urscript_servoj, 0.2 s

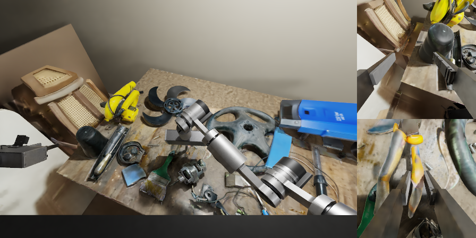R joints 150 -114 -124 -40 -1 89 45, 579 -45 59, 37 -12 -92, -12 -99 9, 19. L joints -80 -75 77 -145 -21 90 -4, 489 496 194, 71 -3 -70, -4 -100 0, 60. Torso joints 577. Base. Camera 144 1 731, 66 1 -75, 0 -100 -1
servoj([2.6119, -1.9869, -2.1638, -0.7061, -0.0152, 1.5474, 0.7791]) # right
rq_move(202) # right
servoj([-1.3888, -1.3053, 1.3422, -2.5373, -0.3646, 1.5777, -0.0639]) # left
rq_move(90) # left
set_torso([0.577])
set_base([0.000, 0.000, 0.0000])

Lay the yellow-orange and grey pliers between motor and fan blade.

servoj([2.5942, -1.9849, -2.1659, -0.7116, -0.0182, 1.5227, 0.7856]) # right
rq_move(255) # right
rq_move(89) # left
